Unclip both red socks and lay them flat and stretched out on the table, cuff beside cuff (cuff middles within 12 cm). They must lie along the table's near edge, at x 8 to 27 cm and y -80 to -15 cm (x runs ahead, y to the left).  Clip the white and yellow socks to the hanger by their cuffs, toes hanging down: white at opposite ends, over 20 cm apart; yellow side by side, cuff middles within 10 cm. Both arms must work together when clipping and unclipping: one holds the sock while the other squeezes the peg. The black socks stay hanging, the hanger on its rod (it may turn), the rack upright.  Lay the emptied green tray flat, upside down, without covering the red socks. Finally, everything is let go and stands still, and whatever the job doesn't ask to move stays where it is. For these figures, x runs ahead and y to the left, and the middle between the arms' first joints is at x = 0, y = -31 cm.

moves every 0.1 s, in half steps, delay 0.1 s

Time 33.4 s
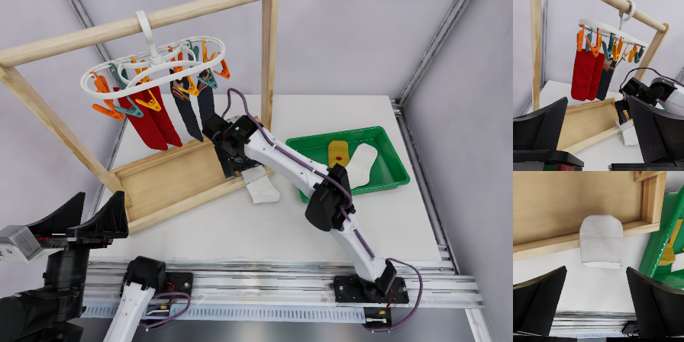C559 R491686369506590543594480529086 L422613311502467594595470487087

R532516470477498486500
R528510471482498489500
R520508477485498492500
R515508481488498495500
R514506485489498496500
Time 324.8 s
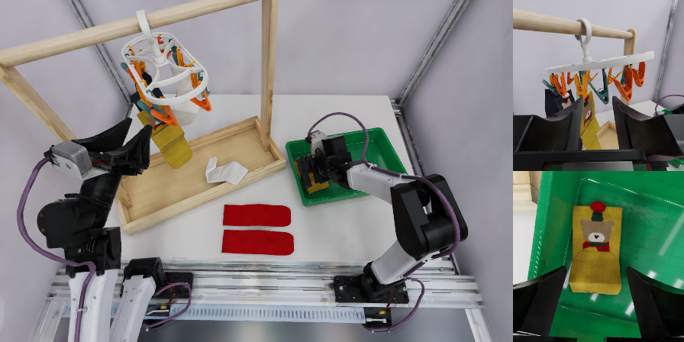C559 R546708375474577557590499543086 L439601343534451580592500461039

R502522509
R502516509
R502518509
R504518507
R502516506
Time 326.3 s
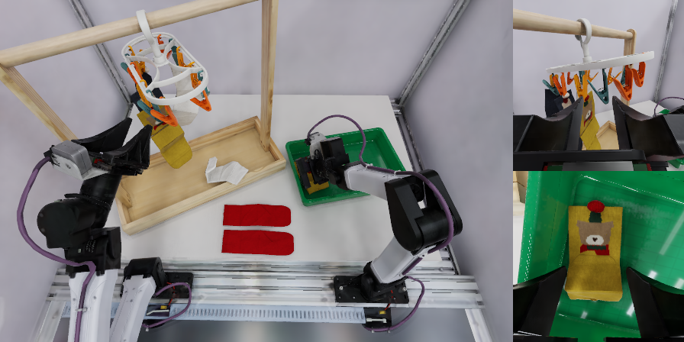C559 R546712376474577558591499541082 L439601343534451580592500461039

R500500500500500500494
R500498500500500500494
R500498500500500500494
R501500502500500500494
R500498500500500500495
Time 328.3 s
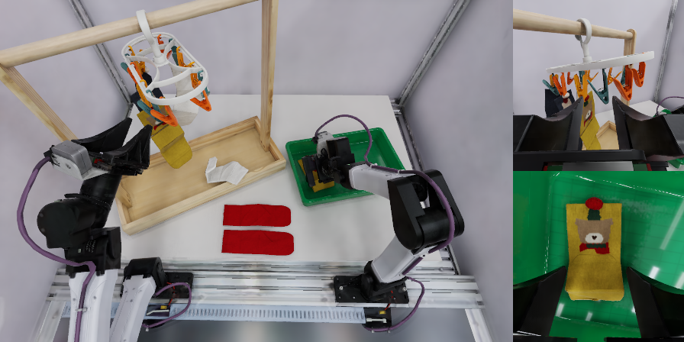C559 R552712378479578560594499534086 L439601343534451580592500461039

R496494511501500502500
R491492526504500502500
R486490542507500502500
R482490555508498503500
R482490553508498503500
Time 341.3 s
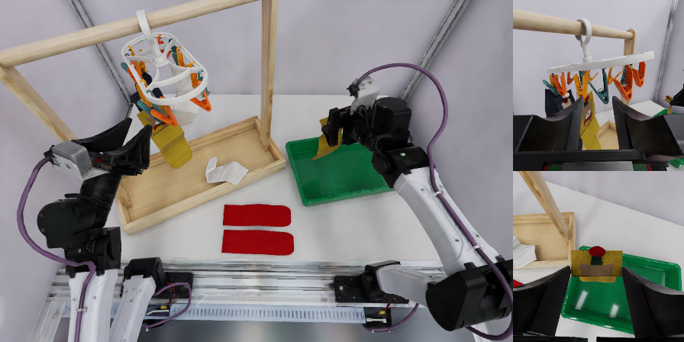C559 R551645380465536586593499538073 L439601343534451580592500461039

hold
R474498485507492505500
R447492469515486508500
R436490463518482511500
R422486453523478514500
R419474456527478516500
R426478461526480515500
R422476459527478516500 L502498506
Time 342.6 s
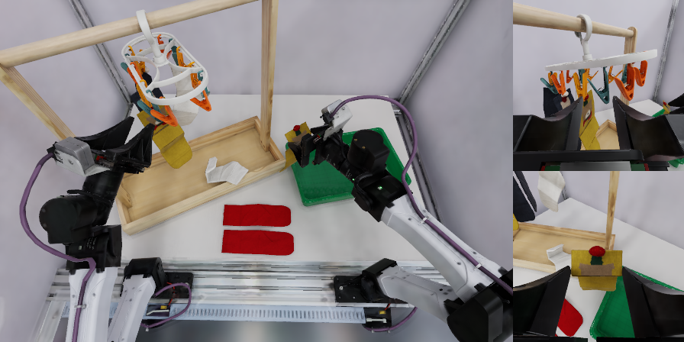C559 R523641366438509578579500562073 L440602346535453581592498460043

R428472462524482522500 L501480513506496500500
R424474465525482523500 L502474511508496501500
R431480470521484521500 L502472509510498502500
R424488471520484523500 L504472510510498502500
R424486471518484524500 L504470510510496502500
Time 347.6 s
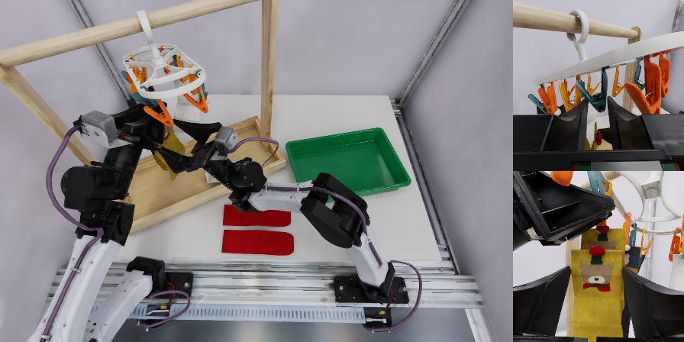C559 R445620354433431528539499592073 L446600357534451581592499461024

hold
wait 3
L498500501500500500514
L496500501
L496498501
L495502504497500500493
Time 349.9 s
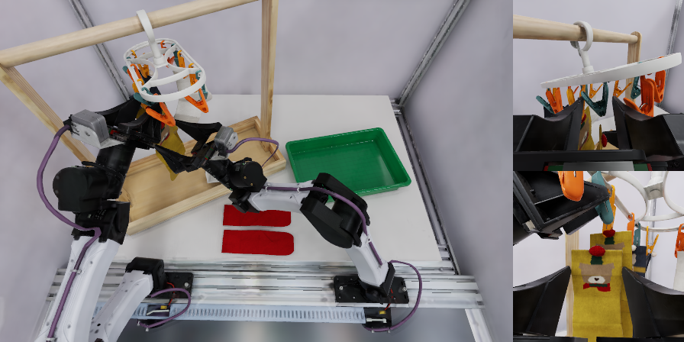C559 R445620354433431528539499592073 L444597356534449579592501461039

L498510507
L500510506
L500506506
L501504502
hold
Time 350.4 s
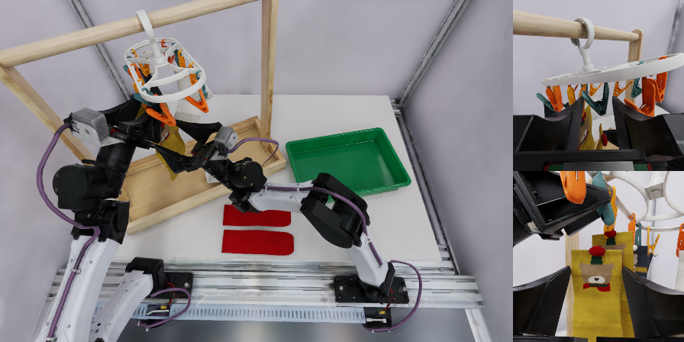C559 R445620354433431528539499592073 L444598357534451580592500461039

hold
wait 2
L499498498
L497498500
L497498503502500499506
L494498502502500499506
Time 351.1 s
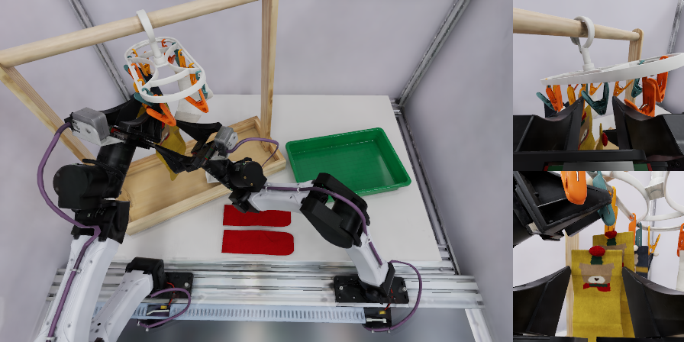C559 R445620354433431528539499592073 L444598357534451580592500461039

L494498502502500499507
L493498504
L497496503
L498496501
L500496500
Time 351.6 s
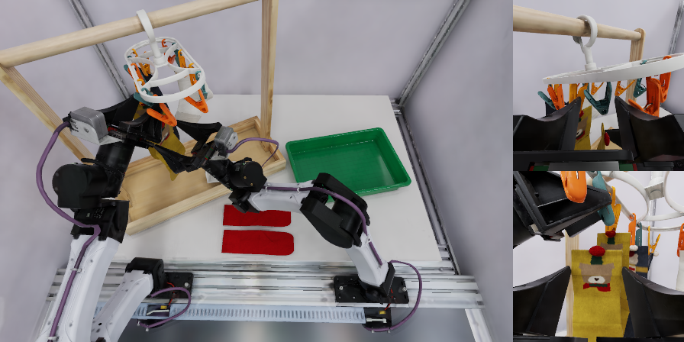C559 R445620354433431528539499592073 L443598357534452581592499461046

L500494500
L500496500
hold
hold
hold
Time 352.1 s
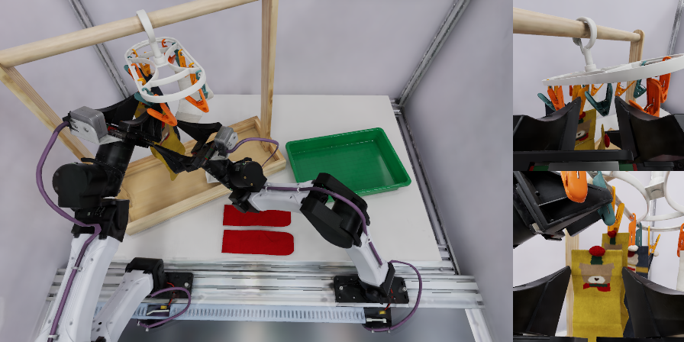C559 R445620354433431528539499592073 L443598357534451580592499461046

hold
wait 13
L498504501
hold
L498504501
L501504502
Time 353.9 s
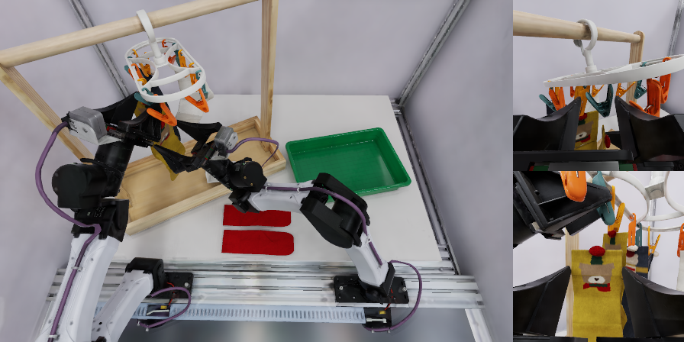C559 R445620354433431528539499592073 L442597357534450580592500461046

L501504502
L501504502
L501504502
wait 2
L501502502500508500500
L501502502500514500500
L500500500502520499496
L506496498504524499500
L512492492504528499494
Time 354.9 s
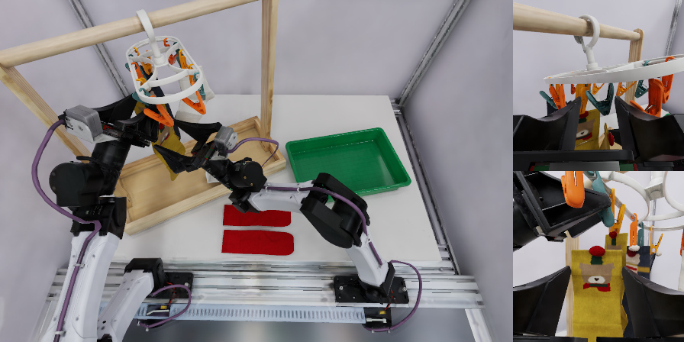C559 R445620354433431528539499592073 L441599359537452579590498456044

L515488490507530499500
L514486485507524499500
L512486487508516501500
L512488487508510501500
L508488488508504501500
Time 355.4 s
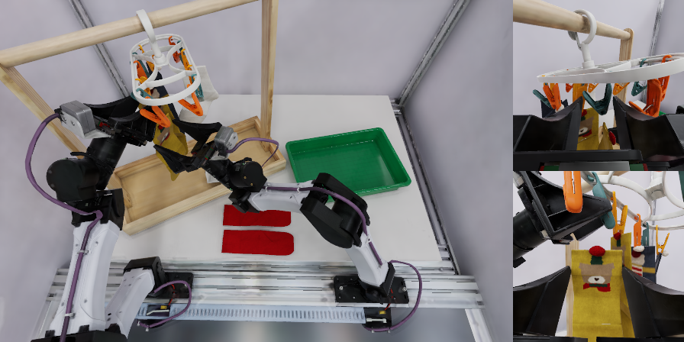C559 R445620354433431528539499592073 L442599359546452575584497447041

L503490492506502500500
L502490493
L502492496
L502492496
L500494497
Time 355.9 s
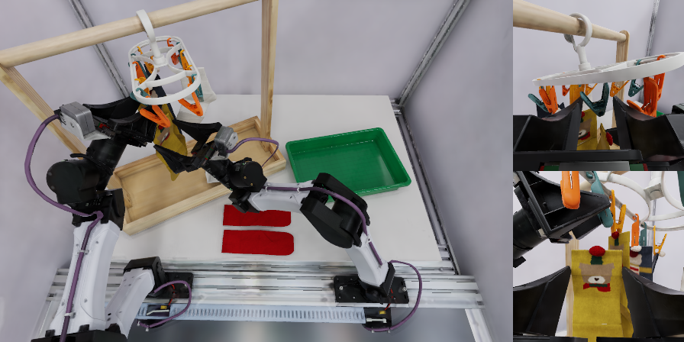C559 R445620354433431528539499592073 L443599358547450573584498445041

L500496497
L500496497
hold
hold
hold
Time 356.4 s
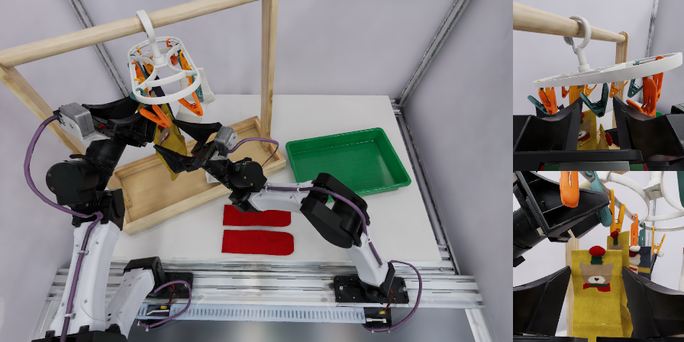C559 R445620354433431528539499592073 L443598358547450573584499445041

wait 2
L498504501
L498508501502500499500
L498512501
L498516501503500497500
L500520503
L500518500503500497500
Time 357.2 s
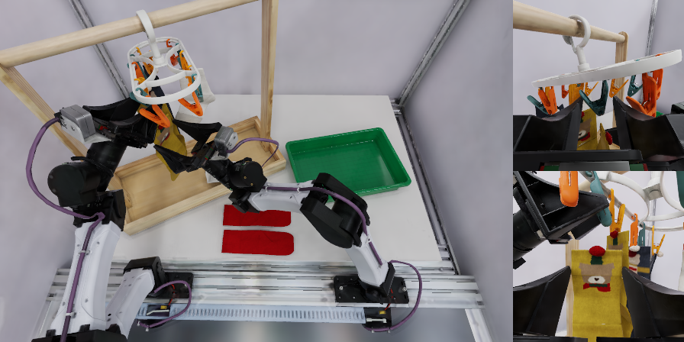C559 R445620354433431528539499592073 L443599358547449572583499445041

L498516501
L497516500505498496500
L494512500505500493500
L491508502506500492500
L489502502508500491500
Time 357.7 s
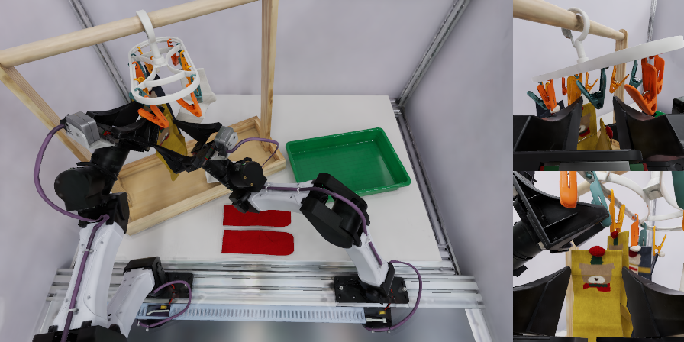C559 R445620354433431528539499592073 L443602357547447570583500444041

L488502505508502491500
L488506505506500492500
L488506505503500495500
L493504504
L493504504
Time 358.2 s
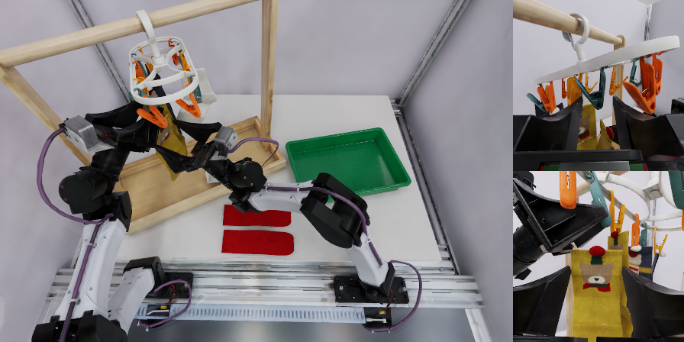C559 R445620354433431528539499592073 L442601357547442567582500443041

L494508508
L495510507
L497510505
L497506503
L497502503
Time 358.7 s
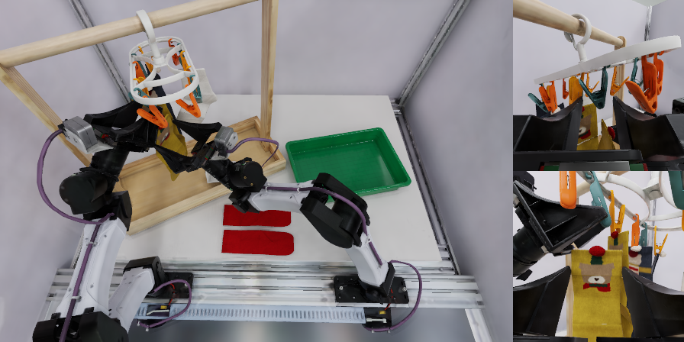C559 R445620354433431528539499592073 L442602358546442567582499443041

hold
hold
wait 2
L499492498510496502505
L496486495518494506505
L492480494526492509505
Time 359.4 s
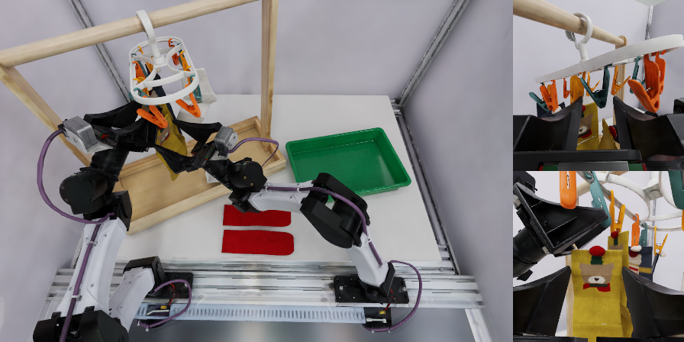C559 R445620354433431528539499592073 L441602358546442567583500443043

L491478492532490509500
L492474491530490511500
L495472488528492510500
L497468487525492510500
L496466490523492509500
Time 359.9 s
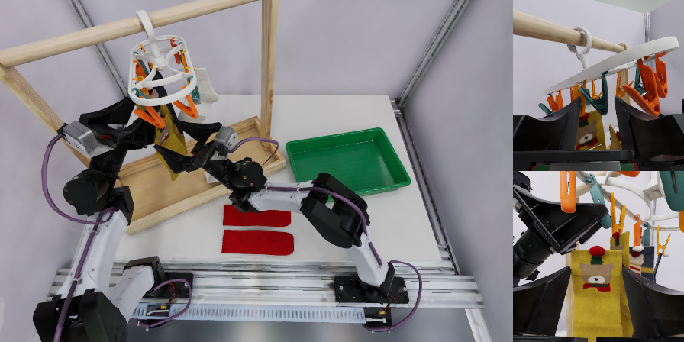C559 R445620354433431528539499592073 L440599358546435561584510447046

L499464493521494509500
L499460493519494507500
L501462492517496507500
L502462487515496505500
L502468487512496505500
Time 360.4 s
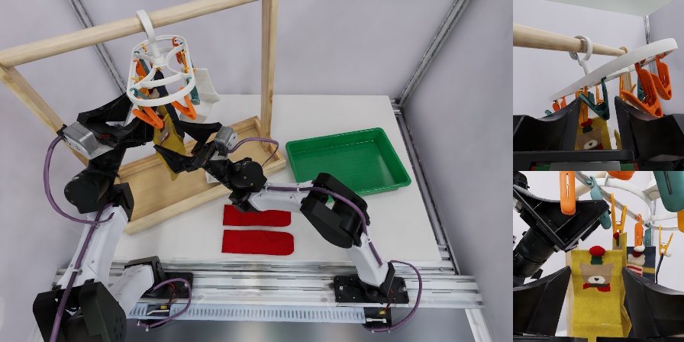C559 R445620354433431528539499592073 L440597358546432557585515449046

L501472492510496505500
L501472492508496503500
L501472492508498503500
L501478492507498502500
L502488496
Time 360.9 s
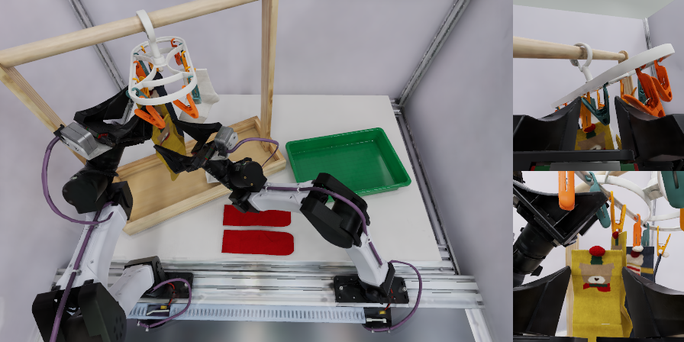C559 R445620354433431528539499592073 L440594357547430555585519451046

hold
hold
hold
hold
hold
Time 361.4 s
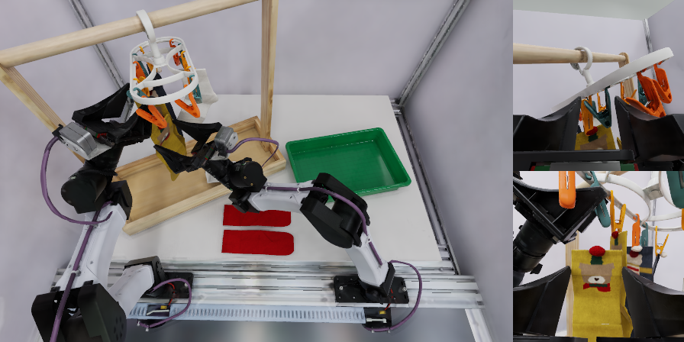C559 R445620354433431528539499592073 L439594357547430555585520452046

hold
hold
L498500501500500500494
L498500501500500500494
L498500501500500500494
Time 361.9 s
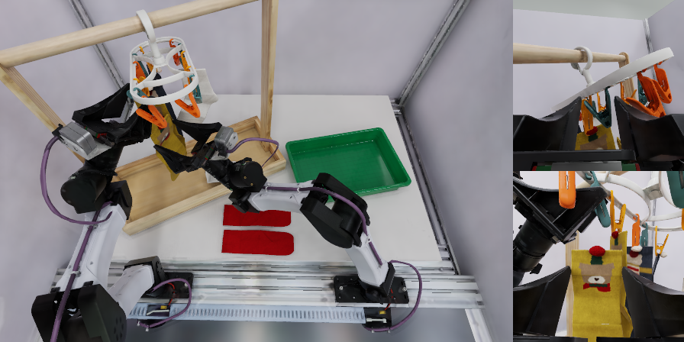C559 R445620354433431528539499592073 L439594357547430555586519452043

hold
hold
hold
L502502499500500500494
L506502498500500500494
L507502496500500500494
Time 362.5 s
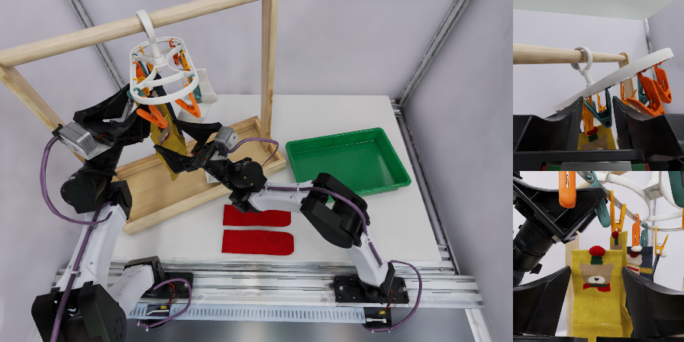C559 R445620354433431528539499592073 L439593357547430555586519452039

L509504495500500500489
L510504494500500500489
L512506492500500500489
L507508496500498500489
L504510499497498500489
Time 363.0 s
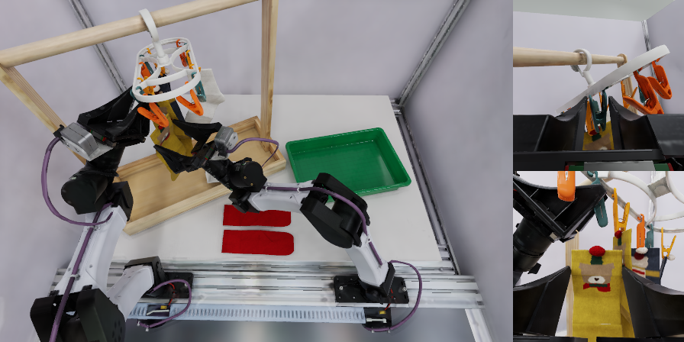C559 R445620354433431528539499592073 L441593356547430554585520452026

L501512502497498500489
L500514503497498500490
L500514503497500500490
L500514503497500500491
L501514504497500500494
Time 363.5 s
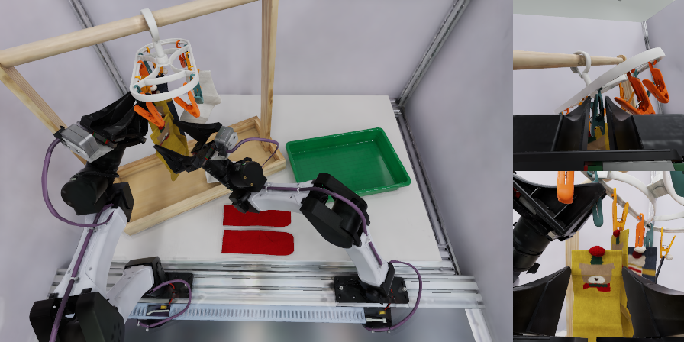C559 R445620354433431528539499592073 L441592356547430554585520452017

L501514504497500500494
L500512503497500500504
L500510503
L500504500
hold
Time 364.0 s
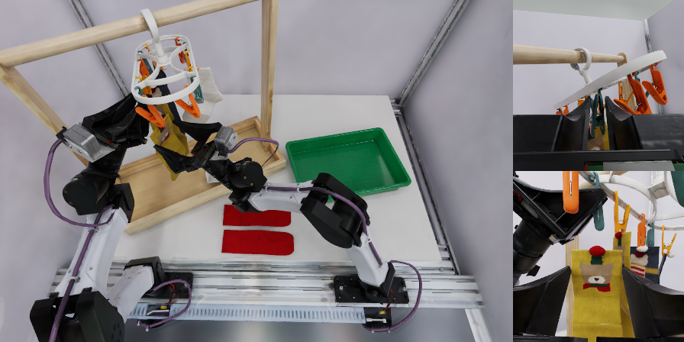C559 R445620354433431528539499592073 L441594356546430555586519452017

hold
hold
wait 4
R497500500500504500500 L506502498494502500500
R497498500500508500500 L507504496489502499500
R496496501500510500500 L509504495483502499500
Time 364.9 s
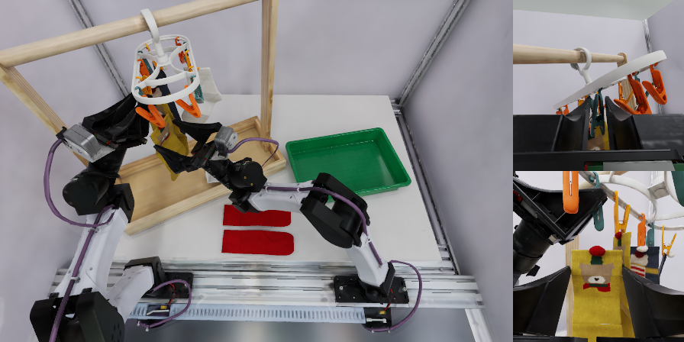C559 R445620354433431528540499592073 L441594356546431555586519452017

R493496498500512500500 L509506498480502499500
R489494496499514498500 L508506501480502499500
R489494496499514498500 L510506505479502497500
R489492499499516498500 L510504505477502498500
R489490502500516497500 L510500502480502499500
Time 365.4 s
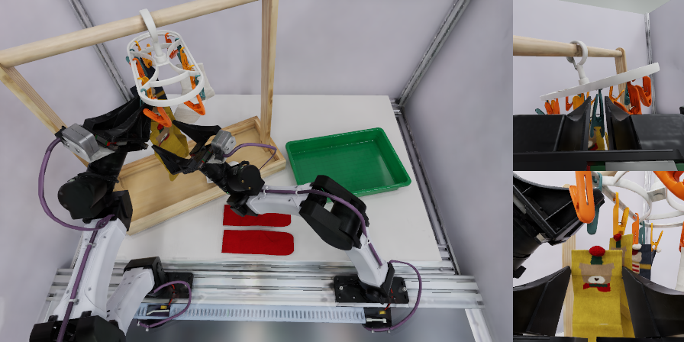C559 R445620353435431532545499589073 L442596354546436562585512449016

R490488504502516499500 L509494498482502500500
R490486504502516499500 L510488496483502499500
R490484504500512500500 L509488498487502501500
R490488504500508500500 L507488499493502501500
R490490504 L504488502
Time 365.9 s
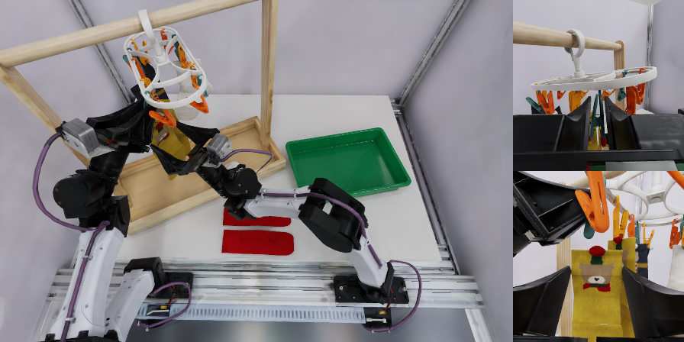C559 R444619353438431537552499585073 L444597354545442568585505448016

R491492502 L504488502
R490492501 L504484499
R490494501 L503482497
R492502499 L503482495
R493508501 L502488496
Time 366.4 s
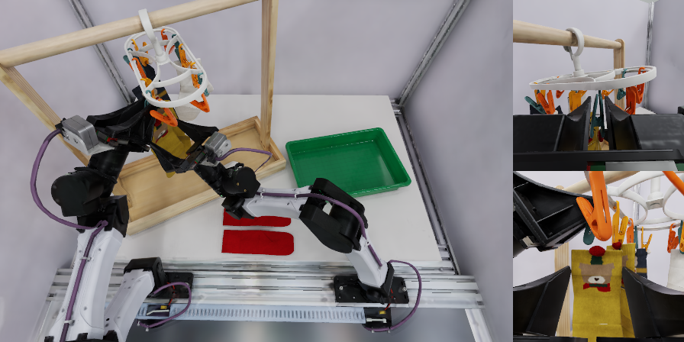C559 R444617353439430538553499585073 L444596354546443568585505447016

R494512502 L500494497
R496510501
R496508501
R496508501
R496508501
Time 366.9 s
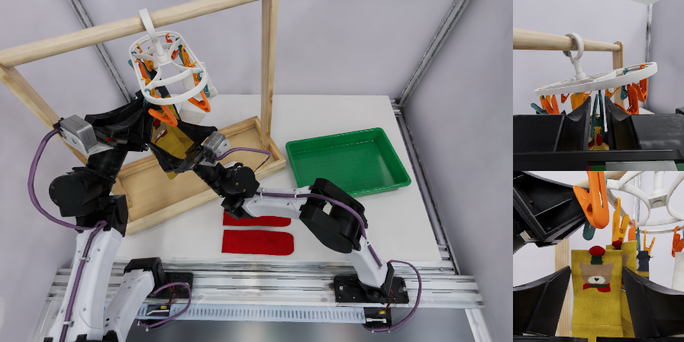C559 R444617353438431538553499585073 L444595353546443568585506447016

R497508500
R497506500
R500500500
hold
hold
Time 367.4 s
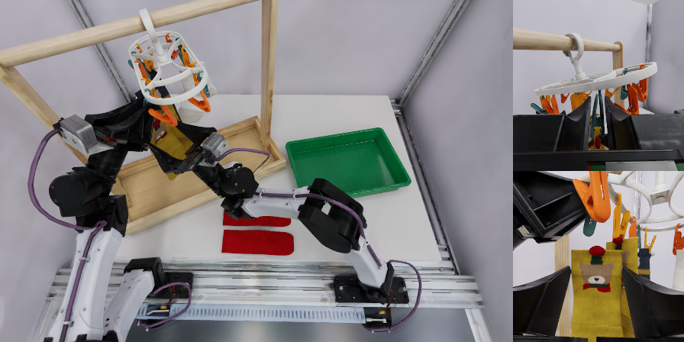C559 R443618353438431538553499585073 L444595353546443568585506447016

hold
R502496496
R502492493
R501490492
R501488489
R504484489
R505482490
R506482492
R509480495
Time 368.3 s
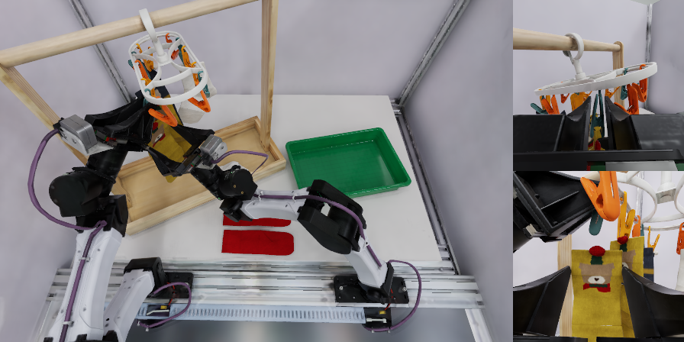C559 R442619352437432538553499585073 L444595353546443568585506447016

R509480495
R510478496
R510478496
R510478496
R512478495
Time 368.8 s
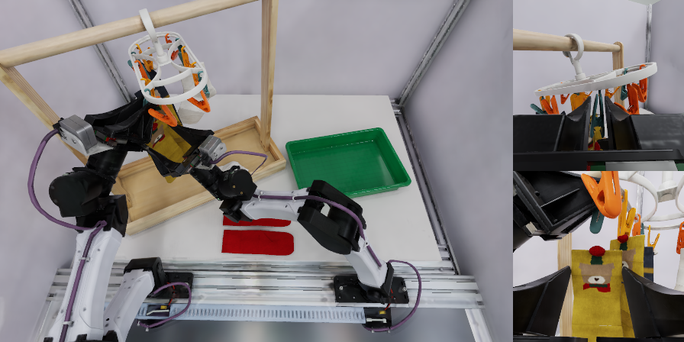C559 R442619352437432538553499585073 L444595353546442567585506447016

R512478495
R512478495
R510480494
R506490498
hold
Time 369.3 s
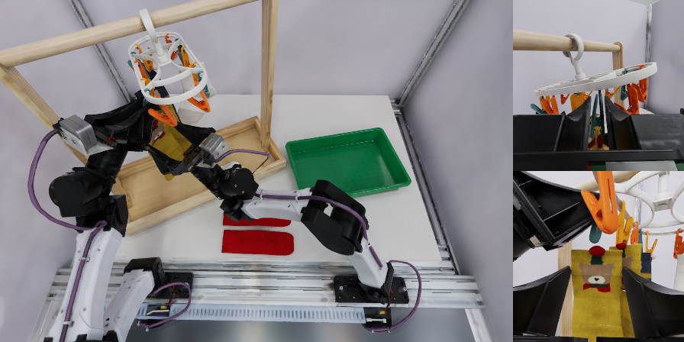C559 R443615351439431538553499585073 L444595353546442567585506447016

R498512501
R496512501
R496512501
R496512501
R496512501
R497512503
R496512501
R498510501
R498508501
R498508501
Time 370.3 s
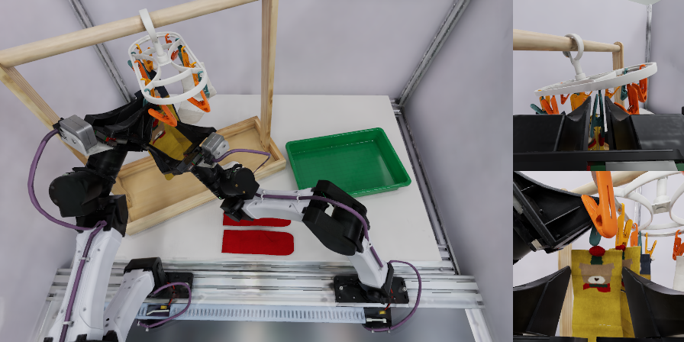C559 R443616351438431538553499585073 L444595353546442567585506447016

R498504501
R498504501
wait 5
L501506502
L500510503
L500512503
L501518504
L501522504
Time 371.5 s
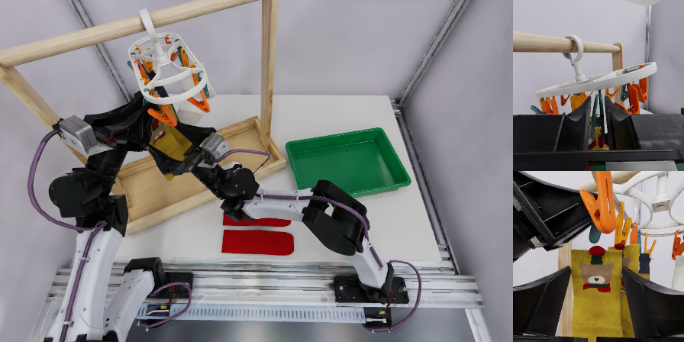C559 R443616351438431538553499585073 L444594353546442567585507447016

L501528507
L502528509
L502528509
L504524507
L504522505
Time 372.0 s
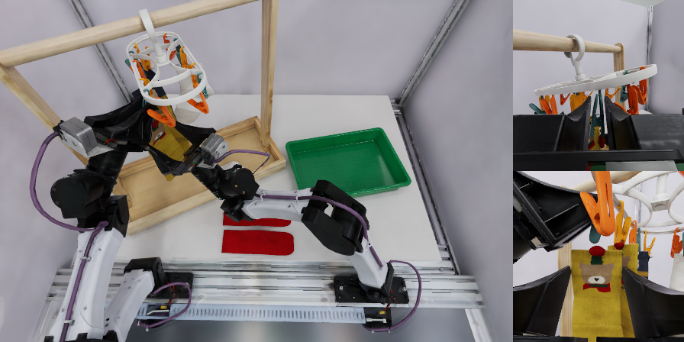C559 R443616351438431538553499585073 L444595353545441567585506448016

L505524506494502502500
L505524506494502502500
L505522506494502502500
L505518506
L505510503
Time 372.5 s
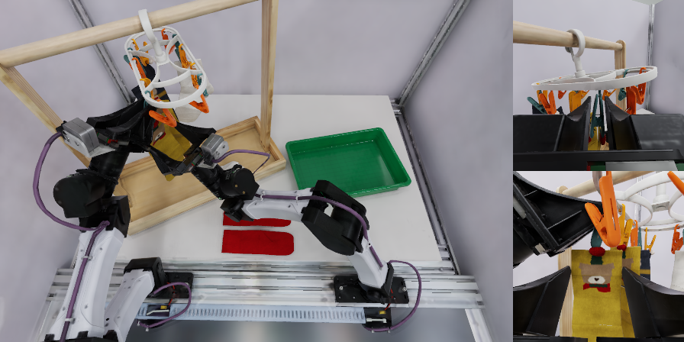C559 R443616351438431538553499585073 L444597354545442568585505448016

L506506500
L504504499
L503504500
L503504500
hold
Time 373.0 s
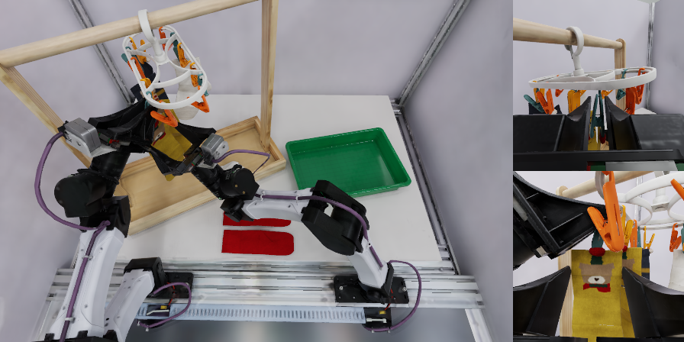C559 R443616351438431538553499585073 L444598354545442568585505448016

hold
hold
hold
hold
hold
